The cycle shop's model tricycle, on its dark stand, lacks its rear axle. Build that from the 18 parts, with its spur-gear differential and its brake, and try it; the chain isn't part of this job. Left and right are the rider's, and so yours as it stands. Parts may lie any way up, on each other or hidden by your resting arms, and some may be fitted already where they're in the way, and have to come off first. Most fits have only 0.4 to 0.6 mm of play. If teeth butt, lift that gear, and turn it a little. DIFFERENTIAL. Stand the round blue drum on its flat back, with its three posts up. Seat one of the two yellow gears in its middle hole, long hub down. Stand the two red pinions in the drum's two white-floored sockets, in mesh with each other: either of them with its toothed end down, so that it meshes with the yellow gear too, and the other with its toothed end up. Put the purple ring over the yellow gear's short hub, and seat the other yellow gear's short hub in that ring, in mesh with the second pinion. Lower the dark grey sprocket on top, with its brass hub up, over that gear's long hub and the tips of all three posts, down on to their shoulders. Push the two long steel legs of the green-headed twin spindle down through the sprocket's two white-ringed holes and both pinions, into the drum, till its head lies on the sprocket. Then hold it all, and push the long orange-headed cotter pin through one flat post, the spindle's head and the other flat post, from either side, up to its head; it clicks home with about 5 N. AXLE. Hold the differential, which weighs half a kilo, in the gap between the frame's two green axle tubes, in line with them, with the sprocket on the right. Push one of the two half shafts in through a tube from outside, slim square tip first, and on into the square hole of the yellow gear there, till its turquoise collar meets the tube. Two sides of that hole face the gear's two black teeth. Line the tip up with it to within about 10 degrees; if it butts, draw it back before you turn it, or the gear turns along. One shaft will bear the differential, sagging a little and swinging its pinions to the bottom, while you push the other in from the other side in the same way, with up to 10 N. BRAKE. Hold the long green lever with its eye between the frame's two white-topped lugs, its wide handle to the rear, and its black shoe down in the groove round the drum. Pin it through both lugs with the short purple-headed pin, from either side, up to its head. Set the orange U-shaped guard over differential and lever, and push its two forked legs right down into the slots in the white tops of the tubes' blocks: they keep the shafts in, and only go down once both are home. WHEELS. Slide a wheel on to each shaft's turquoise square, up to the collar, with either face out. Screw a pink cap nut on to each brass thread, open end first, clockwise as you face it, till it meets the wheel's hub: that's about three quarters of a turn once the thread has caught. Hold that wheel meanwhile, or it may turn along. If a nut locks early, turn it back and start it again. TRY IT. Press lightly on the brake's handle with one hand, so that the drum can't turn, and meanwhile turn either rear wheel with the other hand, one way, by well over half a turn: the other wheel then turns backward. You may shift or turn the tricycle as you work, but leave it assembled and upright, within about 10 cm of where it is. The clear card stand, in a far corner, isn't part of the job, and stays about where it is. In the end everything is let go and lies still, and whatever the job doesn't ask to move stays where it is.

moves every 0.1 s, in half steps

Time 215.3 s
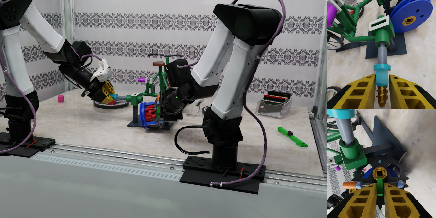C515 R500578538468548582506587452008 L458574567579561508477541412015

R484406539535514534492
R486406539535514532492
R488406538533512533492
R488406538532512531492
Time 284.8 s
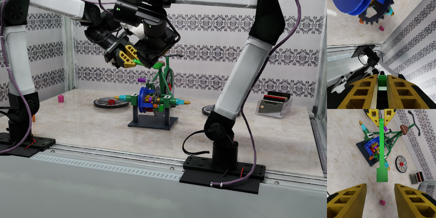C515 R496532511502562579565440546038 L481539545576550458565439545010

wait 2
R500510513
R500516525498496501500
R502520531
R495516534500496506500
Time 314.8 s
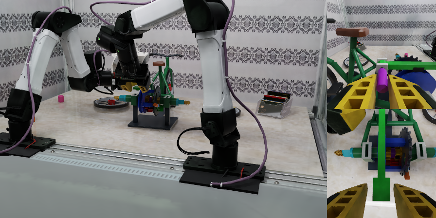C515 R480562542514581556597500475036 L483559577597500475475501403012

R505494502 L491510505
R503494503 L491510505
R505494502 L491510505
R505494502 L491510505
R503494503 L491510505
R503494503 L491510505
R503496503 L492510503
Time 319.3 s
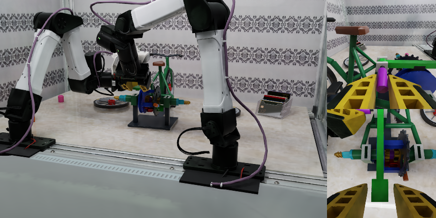C515 R481561543515580558597500475036 L483560577597500475475501403012

L518492496
L518492496
L519492493
L519492493
L518492496
L520490495
L519490493
L519488493
L520486495
L519486493
L519484493
L519484493
L519484493
L519484493
L519484493
L519484493
L519484493
L519484493
L519484493
L519484493
L519484493
L521482493506502498500
L521480493507502495500
L522480490509502495500
L524480490509502495500
L522482490509502495500
L522480490509502495500
L522480490509502495500
L522480490509502495500
L522480490509502495500
L522480490509502495500
L522480490509502495500
L522480490509502495500
L522480490509502495500
L522480490509502495500
L524478490512502492500
L523474488514504491500
L525472487516504490500
L527470486518504490500
L527470486516504490500
L525470487516504490500
L525470487516504490500
L525470487516504490500
L525470487516504490500
L525470487516504490500
L525470487516504490500
L525470487516504490500
L525470487516504490500
L527470486516504490500
L521476488512504492500
L518480490509504495500
L516484490507504495500
L513488494506502498500
L508490497504502499500
L504492501502502499500
L504492501
L506492500
L508492497
L508492497
L508492497
L508492497
L506492500
L504492501
L504492501
L504492501
L504492501
L504492501
L504492501
L506492500502500499509
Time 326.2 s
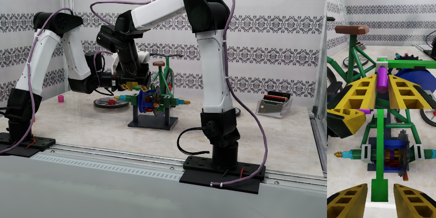C515 R481561543515580558597500475036 L483560577597500475475500403013

L508492497
L509492497
L511492496
L513490495
L515490495
L517490494
L519490493
L521488493
L523488492
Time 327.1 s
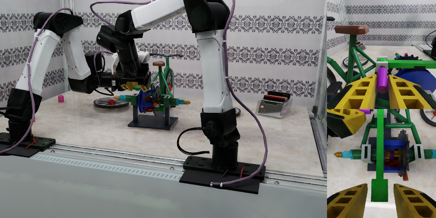C515 R481561543515580558597500475036 L483560577597500474474500403013

L523488492
L521488493
L521488493
L521488493
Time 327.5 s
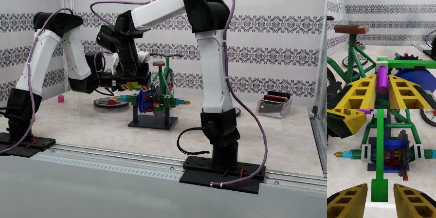C515 R481561543515580558597500475036 L483560576597500474474500403013

L521486493
L521486493
L519486493
L519486493
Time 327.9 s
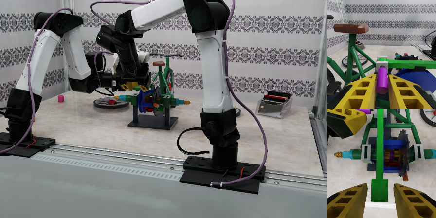C515 R481561543515580558597500475036 L484561576597500474474499403013

L519486493
L519486493505500496500
L519486493505500496500
L519484493505500496500
L519484493505498496500
L519484493505498496500
L519484493507498495500
L519484493507500495500
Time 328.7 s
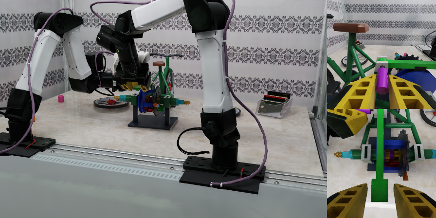C515 R481561543515580558597500475036 L484561576597501474474498404013

L519484493507500495500
L521484493507500495500
L521484493507498495500
L521484493507498495500
L519484493507498495500
L519484493507500495500
L519484493507500495500
L519484493507500495500
L521484493507498495500
L519484493507498495500
L519484493507498495500
L519484493507498495500
L519484493507498495500
L500500500500500500500
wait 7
L502498499502500499514
L502498499502500499506
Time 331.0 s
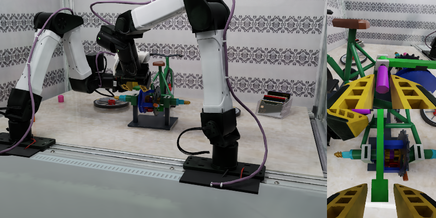C515 R481561543515580558597500475036 L484562576596502474474494404020

L498490501507500495500
L496480501514498491500
L496480501514498491500
L496480501514498491500
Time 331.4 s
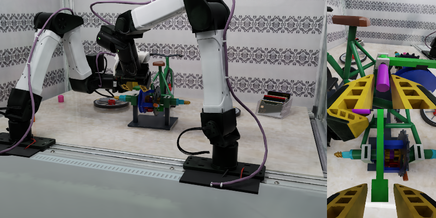C515 R481561543515580558597500475036 L484562576596502474474494404019

L496482501514498491500
L496482501514498491500
L496484501513498494500
L496488501509498495500
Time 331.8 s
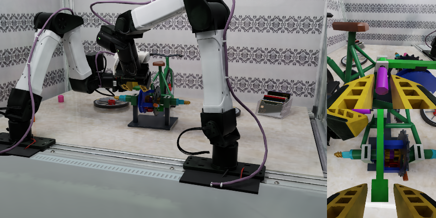C515 R481561543515580558597500475036 L484561576597501474474498404019

L496492501505498496500
L498494501
hold
hold
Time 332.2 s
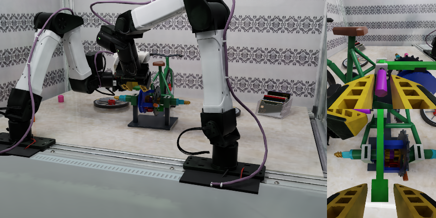C515 R481561543515580558597500475036 L484560576597500474474501403019

hold
hold
L500500500498500501495
L503498501498500501495
L503498501498500501494
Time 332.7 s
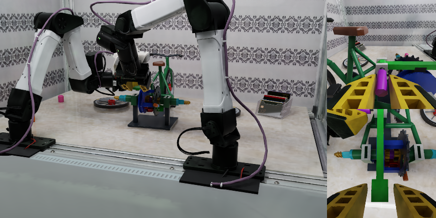C515 R481561543515580558597500475036 L484560576597500474475501403014

L501498502498500501495
L501498502498500501495
L500498500498500501495
L502498499498502501495
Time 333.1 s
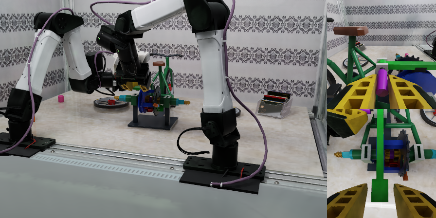C515 R481561543515580558597500475036 L484560576597500475475501403012

L501498502498500501507
L504498501
L508498497500502500500
L510496499
L511496501
L513496500
L516494499502500499500
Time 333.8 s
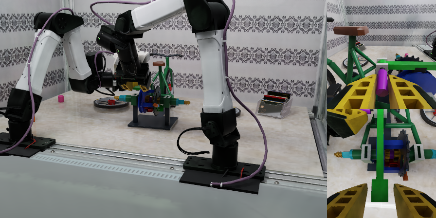C515 R481561543515580558597500475036 L484560576597500475475500403012

L519494500
L519494500
L517492500
L519492500
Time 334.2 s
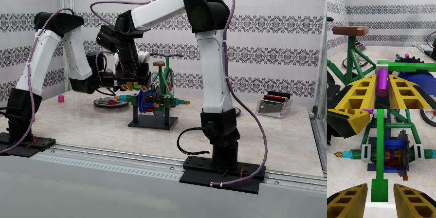C515 R481561543515580558597500475036 L485560576597500475475500403012

L517492500
L517492500
L515492501
L515492501
L513492502
L513492502
L511492502
L511492502
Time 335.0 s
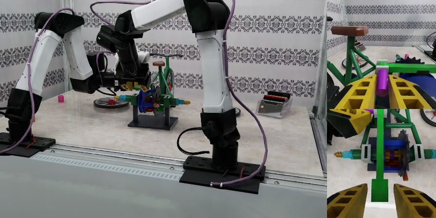C515 R481561543515580558597500475036 L486560576597500475475500403012

L509496501502500499515
L504498499502500499515
L502498499502500499510
hold
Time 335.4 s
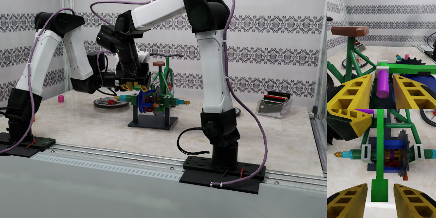C515 R481561543515580557597500475036 L486560576597500475475499403027

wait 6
R497482484 L487486505500500500500
R493464467497500499500 L472472512498498501500
R529452475498506501500 L455466516491486505500
R559440486499514504500 L438464515486476509500
R612442506500524506500 L416486508472456516500
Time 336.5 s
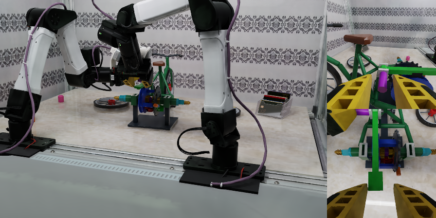C515 R483556539514582556597502474036 L480555577598501482482496402027

R648454519498530505500 L406510505459442523500
R693468533498538494508 L388534501449426530514
R738474545499548479508 L374542501444414534514
R723490558499548479505 L365546500443408537508
